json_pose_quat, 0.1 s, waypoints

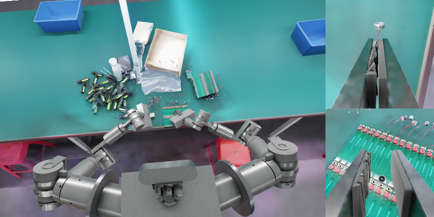R 528 -99 76, 68 36 -63, 45 -89 -3, 17. L 500 68 64, 25 -37 -89, -96 -19 -19, 1. Camera -105 10 1381, 46 -2 -89, -8 -100 -2
{"right": {"position": [0.528, -0.099, 0.076], "rotation": [0.109, -0.881, -0.202, -0.414], "gripper": 0.017}, "left": {"position": [0.500, 0.068, 0.064], "rotation": [0.063, 0.739, -0.633, 0.222], "gripper": 0.001}}

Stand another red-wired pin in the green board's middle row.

{"right": {"position": [0.528, -0.099, 0.077], "rotation": [0.110, -0.881, -0.203, -0.414], "gripper": 0.018}, "left": {"position": [0.501, 0.041, 0.084], "rotation": [0.118, 0.806, -0.513, 0.271], "gripper": 0.000}}
